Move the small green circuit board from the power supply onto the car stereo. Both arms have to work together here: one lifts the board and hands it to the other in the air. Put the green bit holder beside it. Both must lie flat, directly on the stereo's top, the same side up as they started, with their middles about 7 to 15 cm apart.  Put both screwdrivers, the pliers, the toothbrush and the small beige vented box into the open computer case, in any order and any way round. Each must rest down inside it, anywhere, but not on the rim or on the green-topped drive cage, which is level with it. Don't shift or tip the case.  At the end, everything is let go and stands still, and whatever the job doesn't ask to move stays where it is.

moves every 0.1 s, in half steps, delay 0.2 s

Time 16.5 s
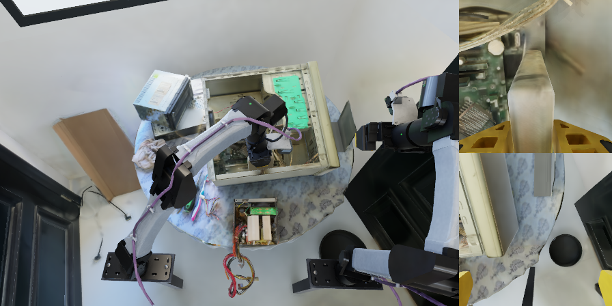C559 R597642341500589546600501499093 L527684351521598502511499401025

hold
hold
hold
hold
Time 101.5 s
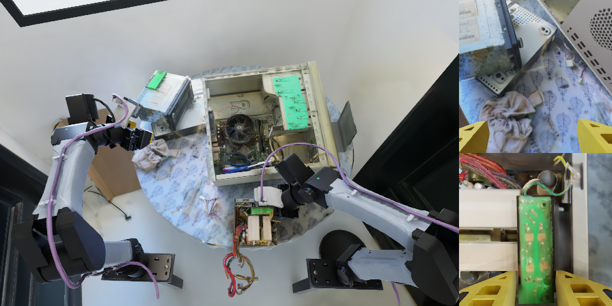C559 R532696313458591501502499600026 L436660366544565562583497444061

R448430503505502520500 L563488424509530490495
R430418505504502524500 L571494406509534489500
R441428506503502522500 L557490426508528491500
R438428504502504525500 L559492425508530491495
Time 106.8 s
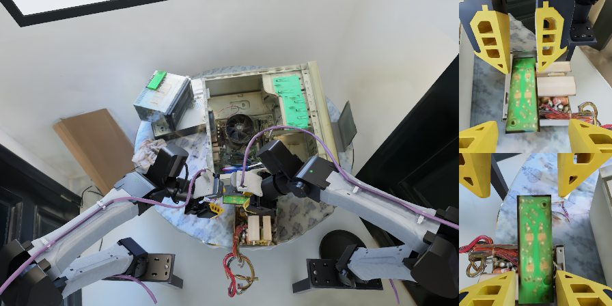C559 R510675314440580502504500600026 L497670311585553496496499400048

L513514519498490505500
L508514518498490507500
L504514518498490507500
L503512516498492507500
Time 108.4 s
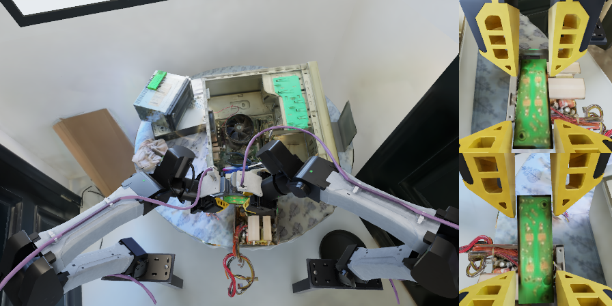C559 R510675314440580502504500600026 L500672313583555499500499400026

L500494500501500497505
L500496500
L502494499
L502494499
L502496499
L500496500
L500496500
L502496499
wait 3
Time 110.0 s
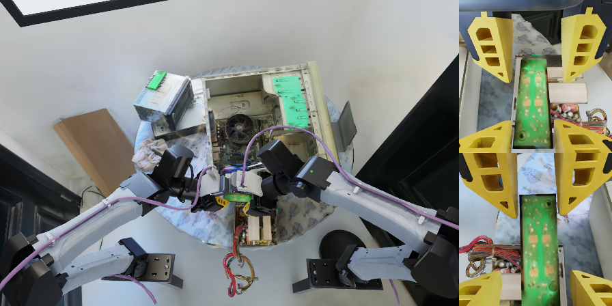C559 R510674314440580502503500600048 L500670314585553501501501400026

L496512493496502506500
R523490499 L496512495496502506500
R546480497 L496512495496502506500
R565474493497502499500 L469500496496502506500
R576474489497502497500 L442486499
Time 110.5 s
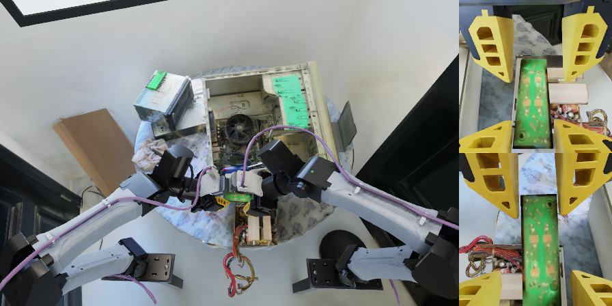C559 R511673314440580503504499600048 L500670314585553501501501400026

R557488482492498496500 L445480500
R558492478490502495514 L438462504503496497500
R564492476489506493514 L434458504502492495500
R576486476489512493507 L420456513502486495500
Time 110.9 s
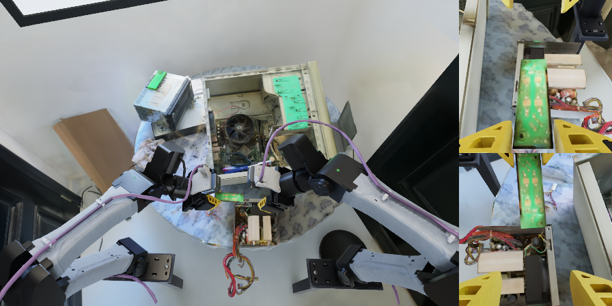C559 R521668315440579508508496600051 L493671315583556501502498400026

R585482475491514492512 L425460515503480497500
R588482474489516491512 L433466514502478495500
R582486474489516491506 L443472513501478496500
R578484473489514493508 L443470524501470496500
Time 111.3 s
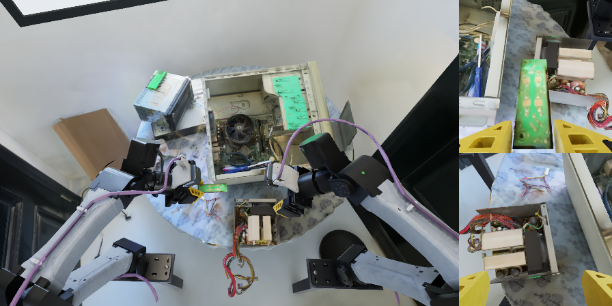C559 R533664314442581513518497598070 L481666319583554512514500401026

R576480474489514493507 L440468533502464495500
R551486476490508495500 L436468541504458494500
R524494477490500497500 L433466546504454492500
R504502480491494499500 L436470554502454493500
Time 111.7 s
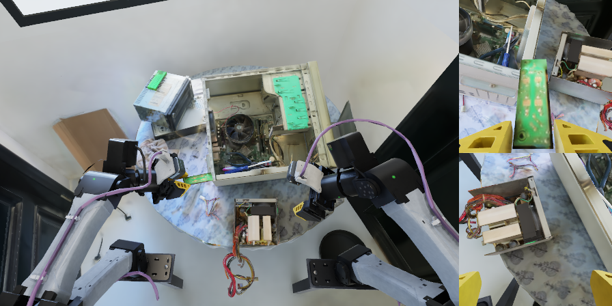C559 R546661313448583519530497595080 L471663325580553527532500405026

R499502485492494501500 L437472564502454493500
R498500488494494502500 L455474553504466494500
R497500491494494502500 L455474566509466497500
R495498491494496502500 L451478580510464499500
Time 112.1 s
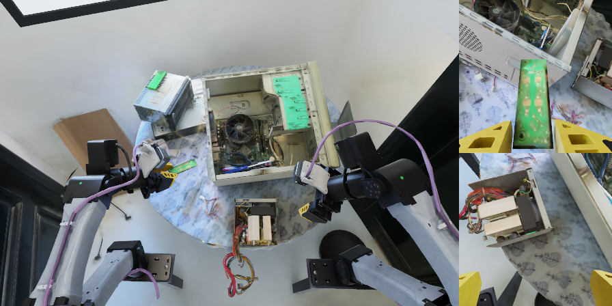C559 R548660311449584518531498595080 L461661332574551544553497415026

R496498495 L446480588508462499500
L446486597509462501500
L446486603511462501500
R498504501 L445482610513460502500
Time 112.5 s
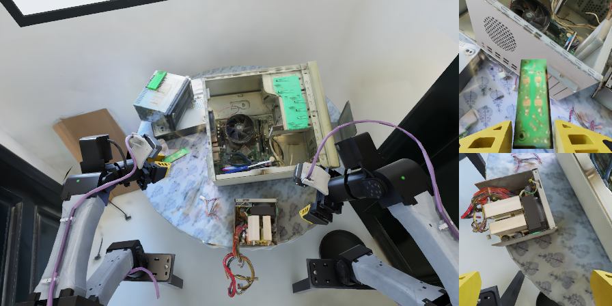C559 R548660310448584516529499596080 L456660340568549554564496423026

L456474587516468503500
L457476591516470503500
L458476599516470503500
L454482613514470504500
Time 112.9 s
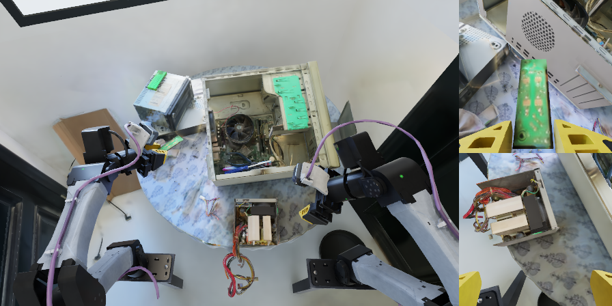C559 R548660310448584515528501596080 L451663351561550562574494433026

L462478591515474506500
L463476591516474505500
L463474597518474504500
L459478614516472505500
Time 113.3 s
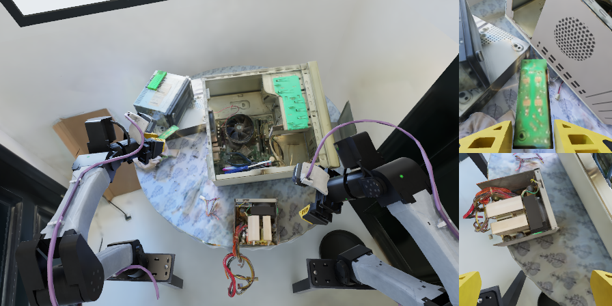C559 R548660310448584515528501596080 L447665363554551567580493440026

L465478590516476505500
L467476589516476505500
L467474596518474504500
L462478612518472502500
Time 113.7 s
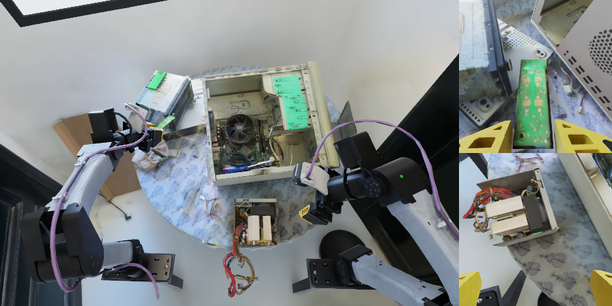C559 R548660310448584515528501596080 L443667374548551571585494447026

L467480589516476503500
L465478590516476503500
L465476596516474503500
L464480612516472503500
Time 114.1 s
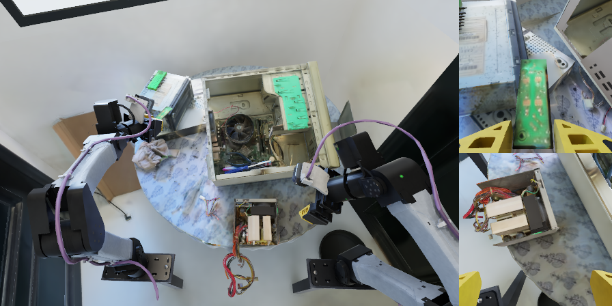C559 R548660310448584515528501596080 L440669385542551575589494454026

L468482585516478503500
L473488577516480503500
L478488571516482503500
L479490575516482503500
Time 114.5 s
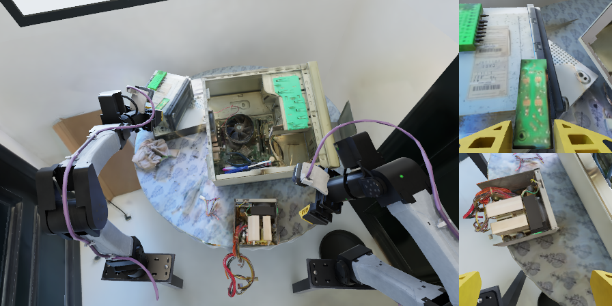C559 R548660310448584515528501596080 L437671396536550578592495461026

L483494567514484504500
L486492558514486504500
L486490551516488503500
L486486547516488503500
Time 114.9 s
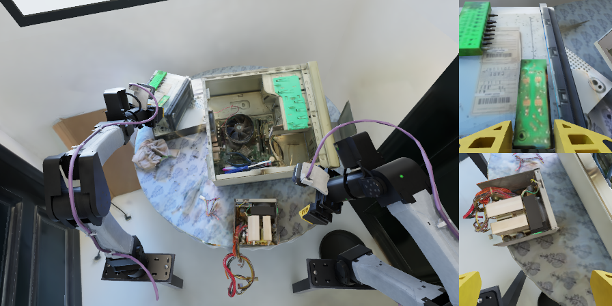C559 R548660310448584515528501596080 L437674402533551580593495464026

L488486544516488503500
L489482542516490503500
L488484538516490503500
L486488534514490504500
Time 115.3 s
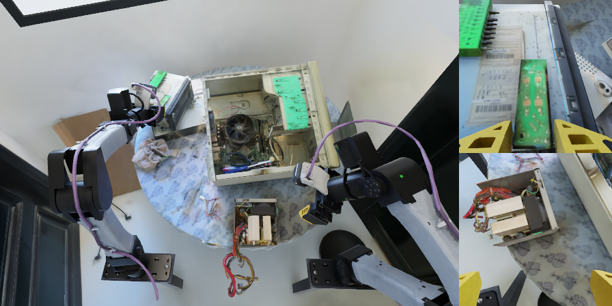C559 R548660310448584515529501596080 L437677405533550580594495465026

L486492532514490504500
L487492530511490502500
L488492527511490502500
L488492525510490503500
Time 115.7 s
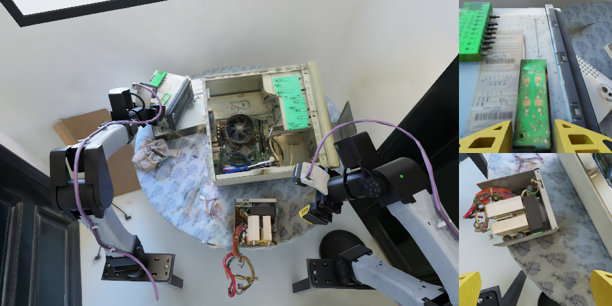C559 R548660310448584515529501596080 L437677406533548581594496465026

L487492524510490503500
L487490524510492503514
L487492524510492503512
L488492521507492502508
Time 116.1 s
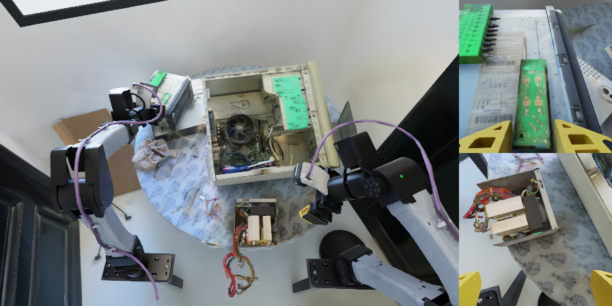C559 R548660310448584515529501596080 L437677407532548582594496465028

L490492514505494502500
L494492508
L499492504
L501492502
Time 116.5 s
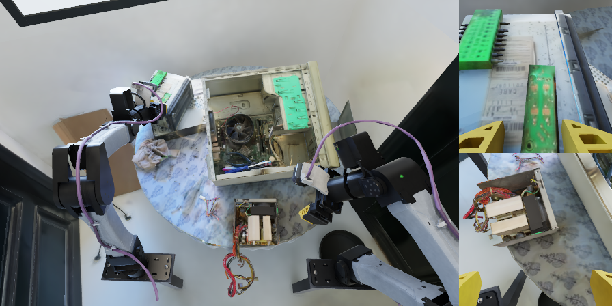C559 R548660310448584515529501596080 L436677409529546584595498468038

L503494501
hold
hold
hold
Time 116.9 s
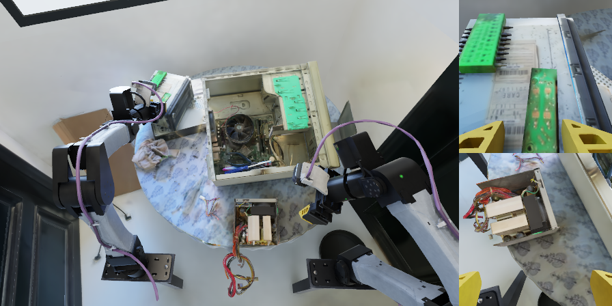C559 R548660310448584515529501596080 L436676410528545585595499469038

hold
L499476490
L494452481
L486426458499500498518
L477404432500500500518
L476394417500502500524
L472404412497502499515
L485454431491504499508
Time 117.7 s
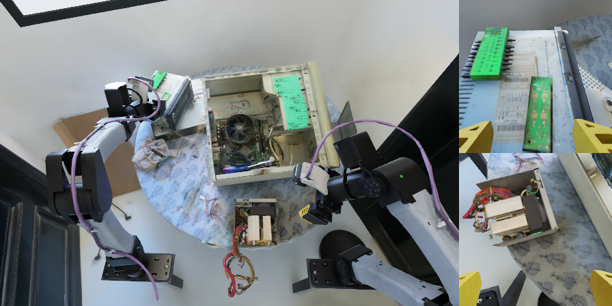C559 R548660310448584515529501596080 L434666407527544586595500470059

L496494451487506498500
L504514467487506500500
L504512473489506499500
L502506476494506500500
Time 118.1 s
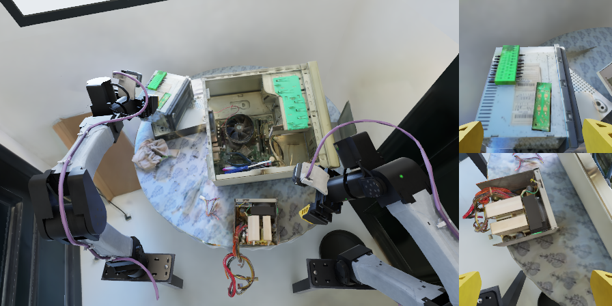C559 R548660310448584515529501596080 L431656400526542587596500471070

L502504476494506500500
L501500478
L500498483
L501498489
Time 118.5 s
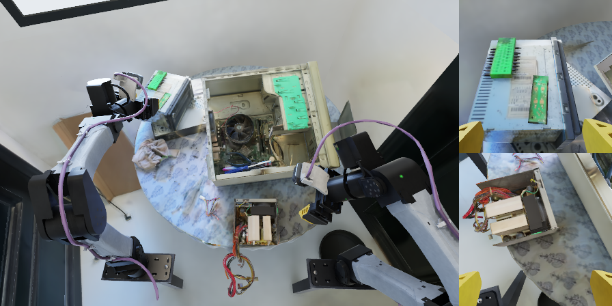C559 R548660310448584515529501596080 L432658399528545585595499469070

L500502494
L499508498
L499508498
L500508500
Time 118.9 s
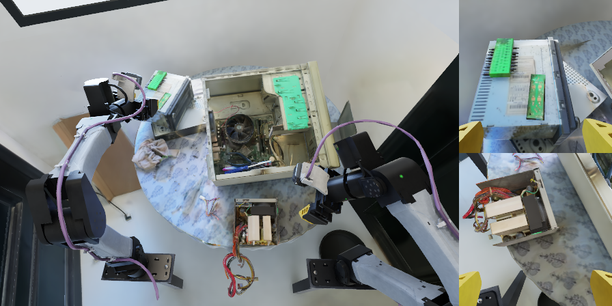C559 R548660310448584515529501596080 L432656397529545585595499468070

L500506500
hold
hold
hold
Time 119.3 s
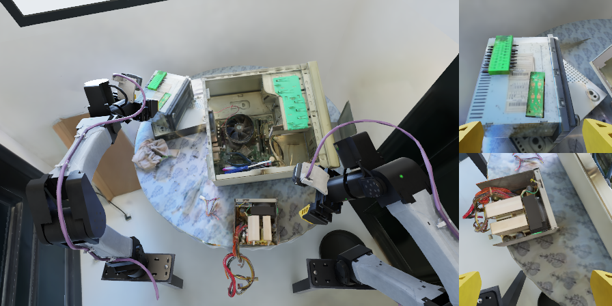C559 R548660310448584515529501596080 L432657397529546584595499468070

hold
hold
hold
hold
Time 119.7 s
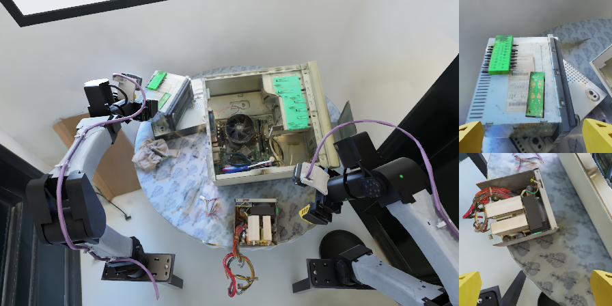C559 R548660310448584515529501596080 L432657397529546584595499468070

hold
hold
hold
hold
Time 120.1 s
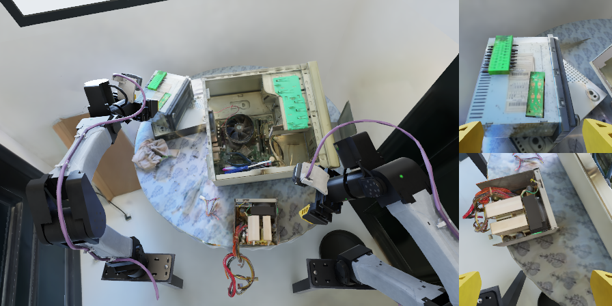C559 R548660310448584515529501596080 L432657397529546584595499468070

hold
hold
hold
hold
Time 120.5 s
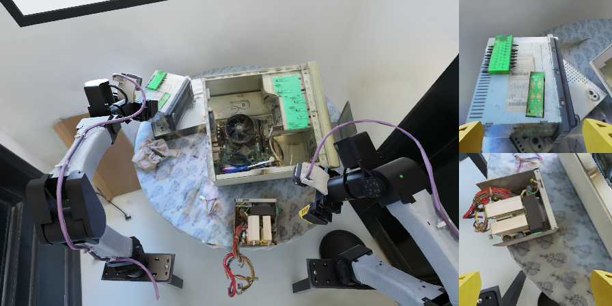C559 R548660310448584515529501596080 L432657397529546584595499468070

done
